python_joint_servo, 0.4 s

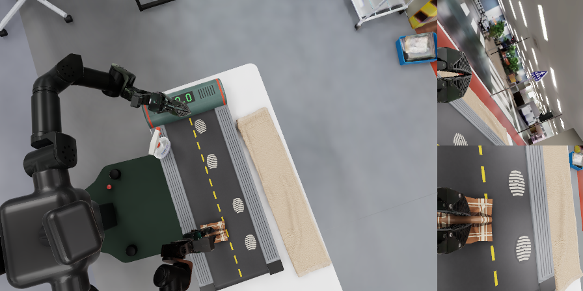R joints 82 -125 -47 -132 -119 -15 -63, 425 -180 105, 57 -3 -82, -5 -100 0, 12. L joints -21 80 -71 -83 37 -61 12, 452 341 212, 84 -54 4, -48 -78 -39, 0. Camera 490 21 1477, 4 12 -99, 97 -25 1
right.servo_j([1.438, -2.181, -0.820, -2.301, -2.077, -0.260, -1.092])
right.gripper.move(0.012)
left.servo_j([-0.358, 1.402, -1.235, -1.457, 0.647, -1.073, 0.212])
left.gripper.move(0.000)

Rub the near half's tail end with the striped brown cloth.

right.servo_j([1.511, -2.375, -0.893, -2.277, -2.110, -0.363, -1.194])
right.gripper.move(0.000)
